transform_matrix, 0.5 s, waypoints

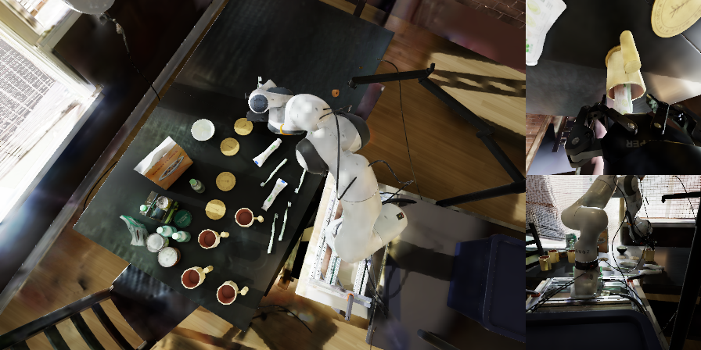R 554 -532 115, 17 -56 -81, 96 28 1, 88. Camera 321 139 1337, 8 -23 -97, -95 -32 0
matrix: -0.227 0.959 0.171 0.554 0.781 0.284 -0.556 -0.532 -0.582 0.007 -0.813 0.115; gripper: 0.088

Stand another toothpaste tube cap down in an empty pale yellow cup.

matrix: -0.099 0.986 0.135 0.537 0.811 0.159 -0.564 -0.457 -0.577 0.054 -0.815 0.127; gripper: 0.061
